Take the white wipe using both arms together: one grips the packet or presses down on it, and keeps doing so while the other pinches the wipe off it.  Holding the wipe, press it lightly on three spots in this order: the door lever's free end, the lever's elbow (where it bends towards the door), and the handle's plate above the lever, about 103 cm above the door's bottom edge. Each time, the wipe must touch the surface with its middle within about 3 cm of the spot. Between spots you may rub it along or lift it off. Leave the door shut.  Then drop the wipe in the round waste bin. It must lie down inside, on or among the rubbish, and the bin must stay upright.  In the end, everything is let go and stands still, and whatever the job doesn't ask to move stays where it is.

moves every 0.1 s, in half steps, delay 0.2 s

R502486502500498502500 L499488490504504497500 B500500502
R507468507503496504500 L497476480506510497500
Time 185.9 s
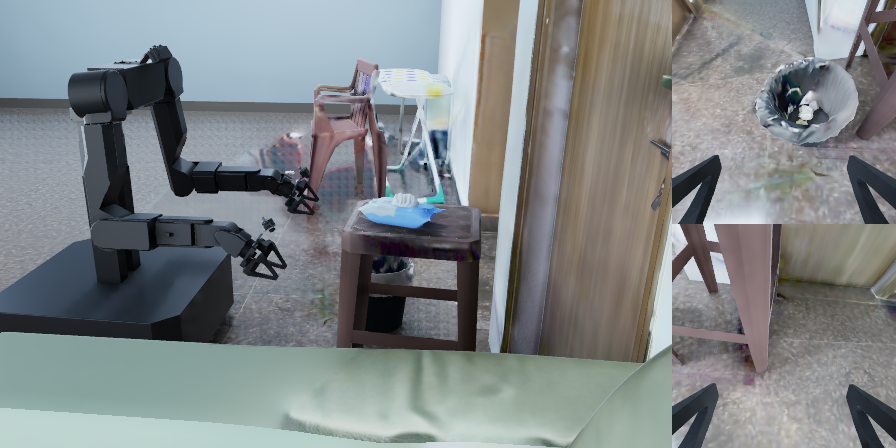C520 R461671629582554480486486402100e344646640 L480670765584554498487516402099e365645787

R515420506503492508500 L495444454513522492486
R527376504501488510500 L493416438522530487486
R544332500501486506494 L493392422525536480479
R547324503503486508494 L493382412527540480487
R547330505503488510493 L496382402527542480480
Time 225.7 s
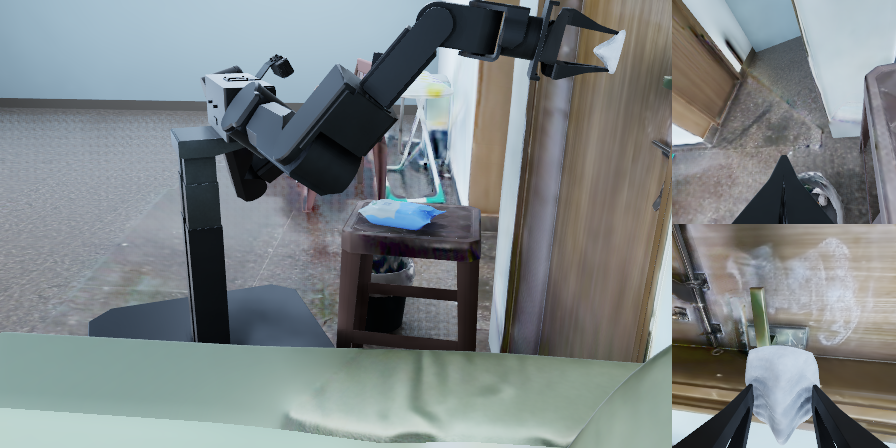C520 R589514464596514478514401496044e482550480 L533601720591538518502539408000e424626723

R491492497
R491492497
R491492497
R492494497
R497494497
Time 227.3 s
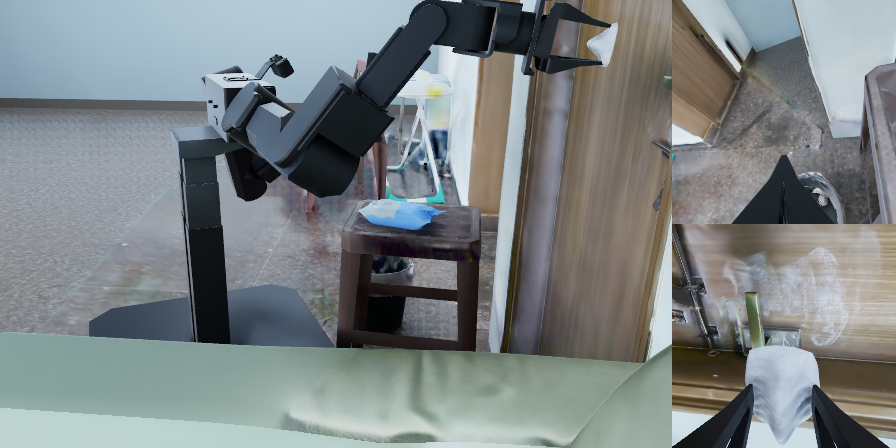C520 R587513465597512479512401497044e481551481 L533601720591538518502539408000e424626723

B499521503
B498521504
B498521504
B498521504
B499520503
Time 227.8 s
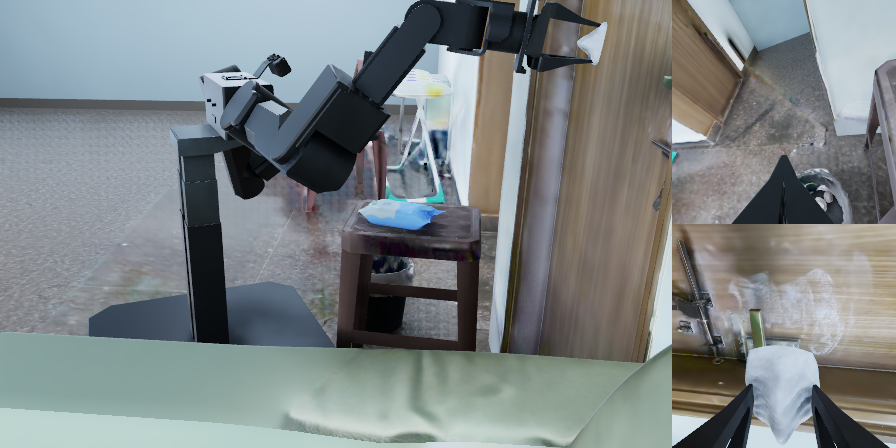C520 R586513472597512479512401497044e480551486 L530601727591538519503539408000e422626729

B499520503
B499520503
B499520503
B498521503
B498521503
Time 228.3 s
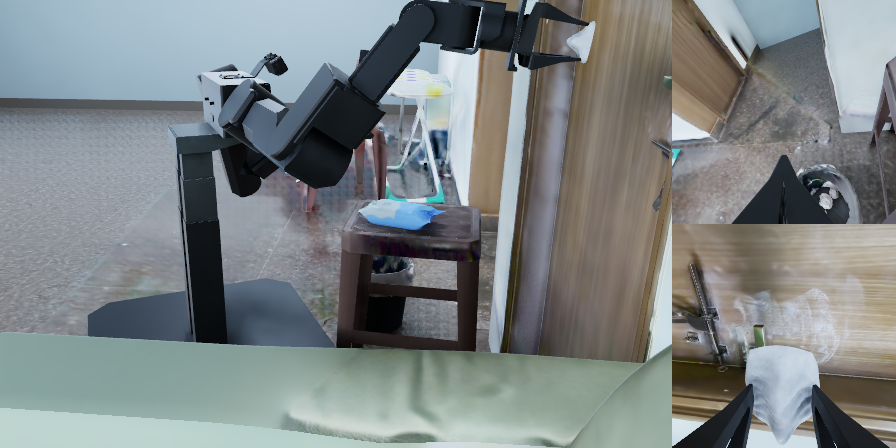C520 R585513479597512480512401497044e479551492 L527601733590538520504539408000e418626734

B498521503
B498521504
B499521504
B499521503
B499521503
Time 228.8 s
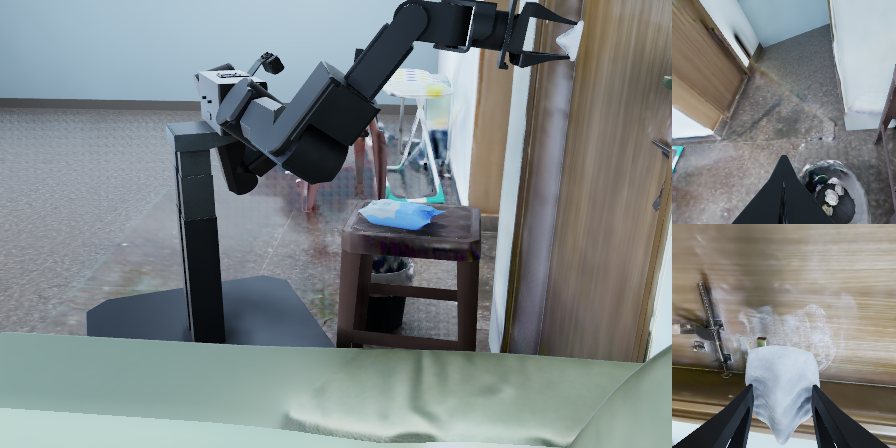C520 R583513486597512481512401497044e477551499 L523601740590538521505539408000e415626740

B499520503
B498520503
B498520504
B498521504
B499521503
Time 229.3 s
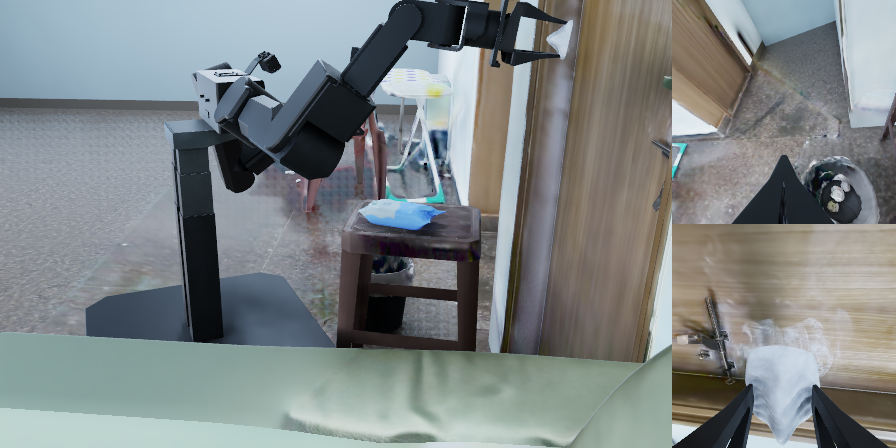C520 R582513493598512482512401497044e476551505 L520601746590538521505539408000e412626746

B499521503
B499521503
B499521503
B498521504
B498520504
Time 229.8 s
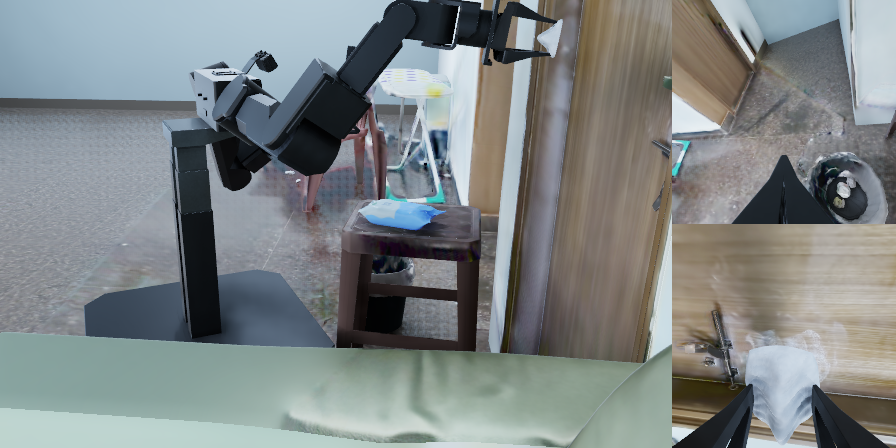C520 R581513500598512482512401497044e475551511 L517601753590538522506539408000e408626751

B498520504
B498520503
B499521503
B499521503
B499521503
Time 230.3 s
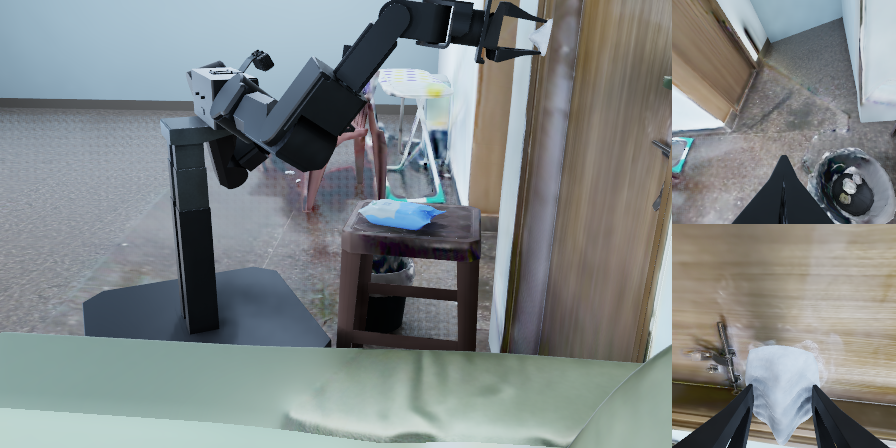C520 R579513507598512483512401498044e473551517 L513601759590538523507539408000e405626757

B499521503
B499521503
B498521504
B498520503
B498520503
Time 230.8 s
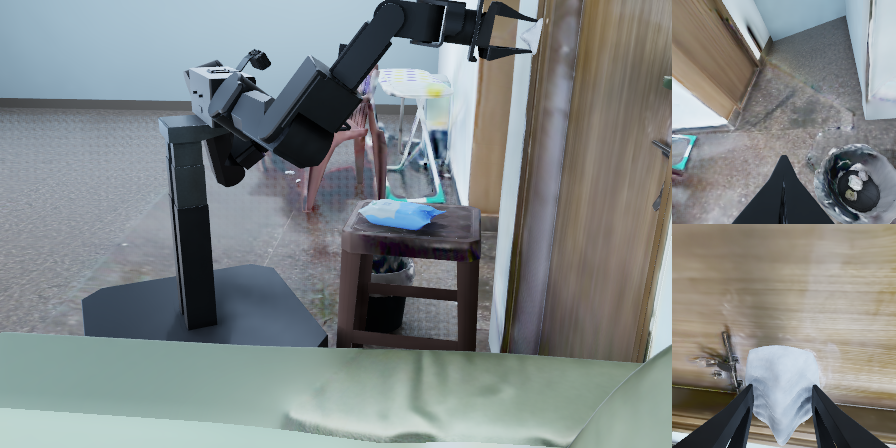C520 R578513514598512484512401498044e471551523 L510601765590538523507539408000e401626762

B498520504
B499521504
B499521504
B499521503
B499521503
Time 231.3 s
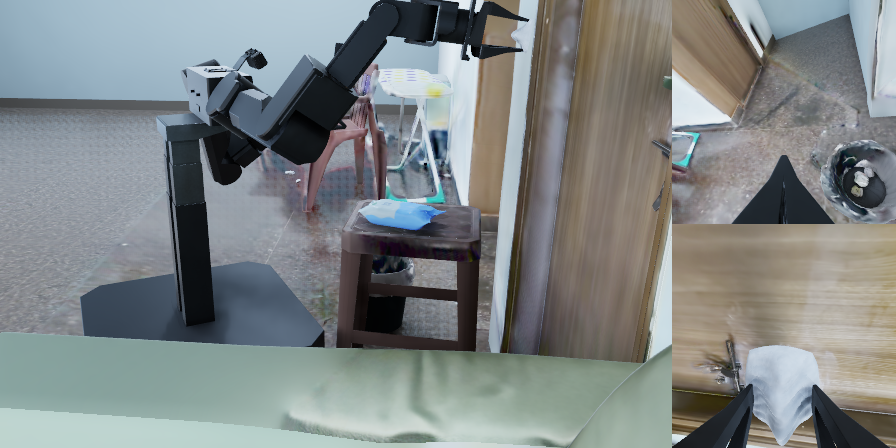C520 R576513521598512485512401498044e470551529 L506601772589538524508539408000e398626768

B499521503
B499521503
B498520503
B498520504
B498520504
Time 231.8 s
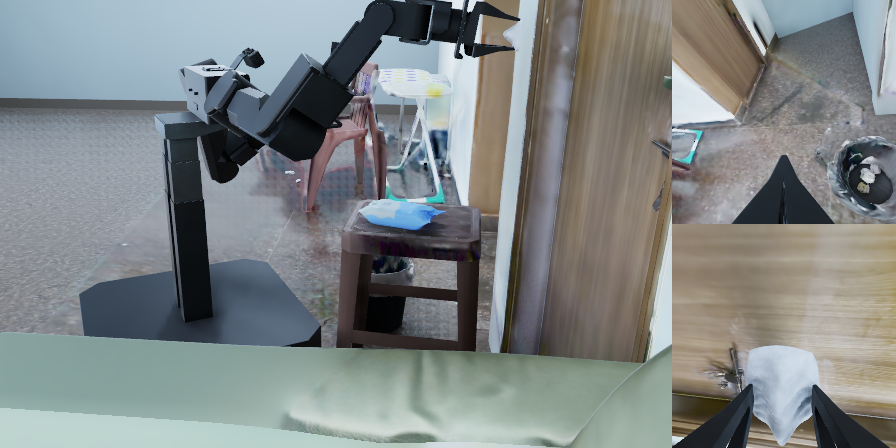C520 R575513528598512486512401498044e468551535 L502601778589538525509539408000e394626773

B499521503
B499521503
B499521503
B499521504
B498521504
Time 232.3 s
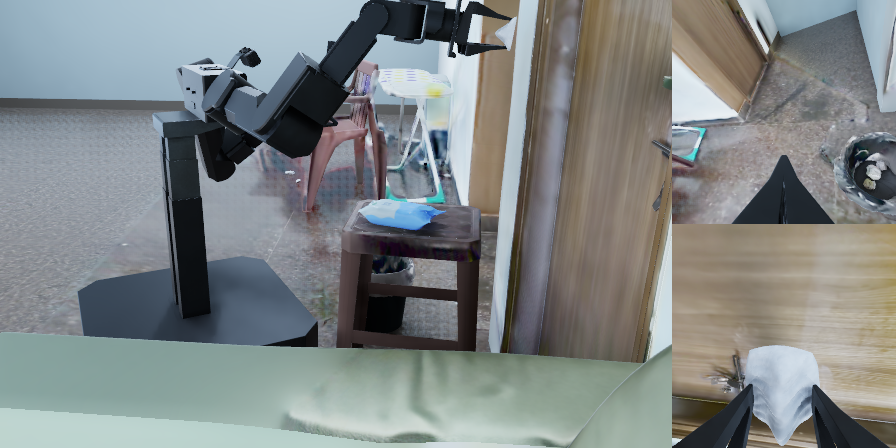C520 R573513534598512486512401498044e466551541 L499601784589538526510539408000e390626779

B498521504
B498521503
B499520503
B499520503
B499520503
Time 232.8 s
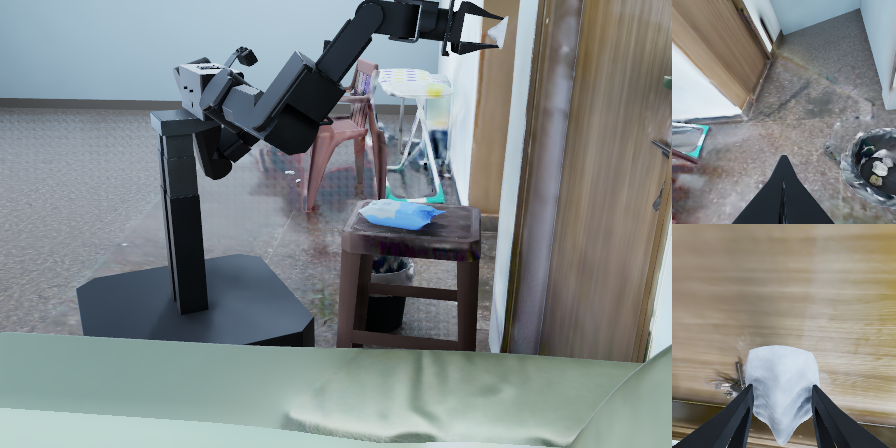C520 R571513541598512487512401498044e465551547 L495601791589538526510539409000e387626784

B499520503
B498521503
B498521504
B498521504
B499521503
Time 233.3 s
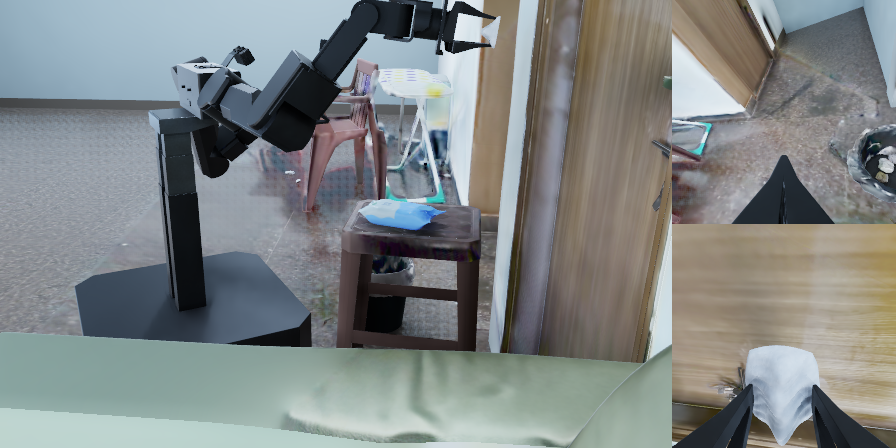C520 R569513548598512488512401498044e463551553 L491601797589538527511539409000e383626789

B499521503
B499521503
B499521504
B499521504
B499521504
